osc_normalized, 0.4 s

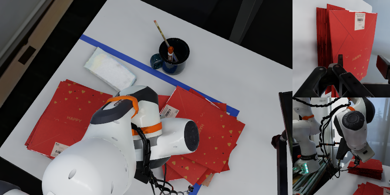R 386 -9 166, 12 71 -70, 12 69 72, 60. Camera 50 -183 1251, 40 5 -91, 12 -99 0

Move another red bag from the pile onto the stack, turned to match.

[0.002, 0.003, -0.011, 0.001, 0.003, 0.001, -0.36]
